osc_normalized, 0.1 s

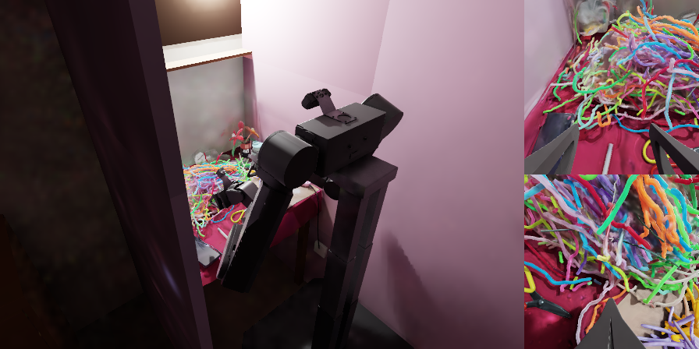R 483 -36 108, 49 41 -77, 73 -67 11, 0. L 369 204 171, 82 20 -54, 22 -97 -2, 69. Camera -491 696 944, 63 -53 -56, -64 -77 0

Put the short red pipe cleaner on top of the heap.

[-0.014, -0.015, -0.064, -0.019, 0.031, 0.110, 1.00, 0.000, 0.000, 0.000, 0.000, 0.000, 0.000, -0.40]
